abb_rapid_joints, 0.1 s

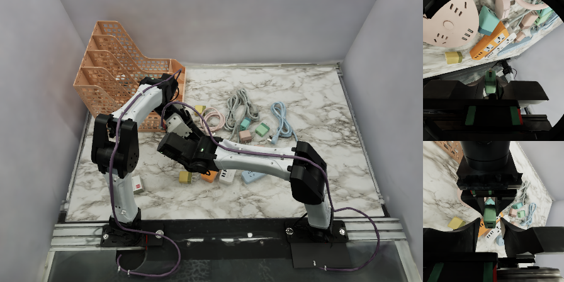R joints 70 114 96 -40 45 13, 262 85 154, 79 11 -61, 46 -76 46, 50. L joints -17 112 91 -70 40 -40, 288 92 139, -21 -60 -77, 46 -76 46, 27. Camera -180 46 948, 50 -1 -87, -2 -100 0
T_ROB_R: MoveAbsJ [70.4,114.2,96.1,-40.2,45.2,13.0], vmax, fine, tool0;
T_ROB_R: g_MoveTo 49.8;
T_ROB_L: MoveAbsJ [-17.1,112.2,90.5,-70.2,39.8,-40.2], vmax, fine, tool0;
T_ROB_L: g_MoveTo 26.6;

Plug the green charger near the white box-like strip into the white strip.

T_ROB_R: MoveAbsJ [70.6,114.1,96.2,-40.2,45.3,13.0], vmax, fine, tool0;
T_ROB_R: g_MoveTo 45.9;
T_ROB_L: MoveAbsJ [-17.1,112.2,90.5,-70.2,39.6,-40.2], vmax, fine, tool0;
T_ROB_L: g_MoveTo 0.0;
